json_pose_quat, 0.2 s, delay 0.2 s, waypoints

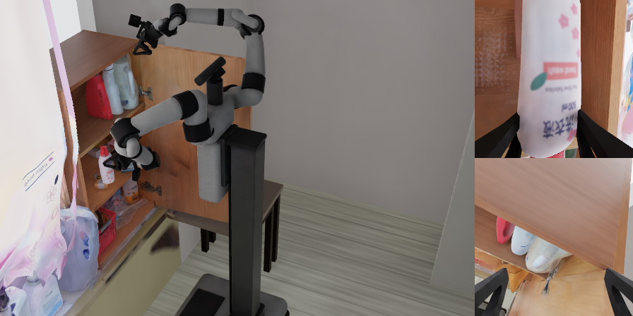R 389 -145 591, 78 3 -62, 31 -88 36, 89. L 393 145 213, 92 20 -35, -21 98 1, 45. Camera -838 1714 1545, 32 -76 -56, -92 -39 0
{"right": {"position": [0.389, -0.145, 0.591], "rotation": [0.094, 0.871, 0.226, 0.426], "gripper": 0.089}, "left": {"position": [0.393, 0.145, 0.213], "rotation": [0.567, -0.085, 0.817, 0.064], "gripper": 0.045}}

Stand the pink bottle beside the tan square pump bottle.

{"left": {"position": [0.395, 0.155, 0.152], "rotation": [0.572, -0.085, 0.813, 0.060], "gripper": 0.033}}
